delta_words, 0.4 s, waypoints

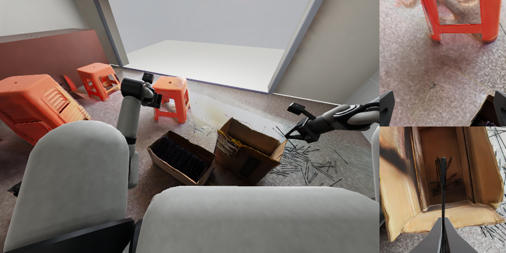R 415 390 330, -33 89 31, 75 5 66, 2. L -210 345 534, -11 66 74, 98 21 -4, 89. Base. Camera 774, 0 71 71, 100 0 0

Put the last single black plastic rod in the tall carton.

R left 42 down 27 away 32 tipnear 1 ccw 2 close 2 L right 0 tipaway 0 close 1 B500500500
